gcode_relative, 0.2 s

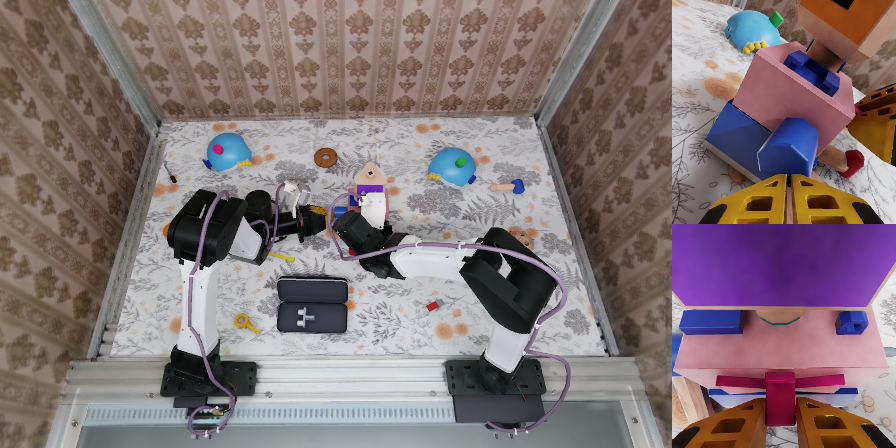R 342 -49 80, 79 -1 -62, -1 -100 0, 14. L 376 46 59, 24 -96 -12, -81 -27 52, 0. Camera -154 6 958, 49 2 -87, 0 -100 -3

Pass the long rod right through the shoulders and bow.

T1 G91 G1 X0.0 Y0.0 Z0.0 A0.0 B0.0 C0.0 S0.0
T2 G91 G1 X0.1 Y0.1 Z-0.4 A0.1 B0.0 C-0.1 S0.0
